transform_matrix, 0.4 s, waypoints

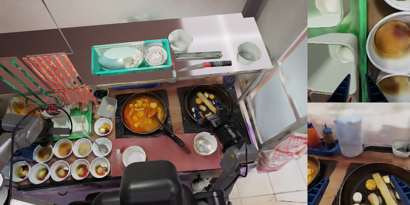R 434 -312 148, 91 27 -31, 27 -96 -5, 101. L 383 439 76, 14 5 -99, -99 2 -14, 23. Camera 49 -47 1089, 41 -2 -91, -9 -100 -2
right matrix: 0.307 0.268 0.913 0.434 0.037 -0.962 0.270 -0.312 0.951 -0.049 -0.305 0.148; gripper: 0.101
left matrix: -0.017 -0.990 0.137 0.383 -0.998 0.024 0.049 0.439 -0.052 -0.136 -0.989 0.076; gripper: 0.023

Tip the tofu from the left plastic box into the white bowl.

left matrix: 0.018 -0.989 0.150 0.385 -0.893 0.051 0.447 0.413 -0.450 -0.142 -0.882 0.069; gripper: 0.024
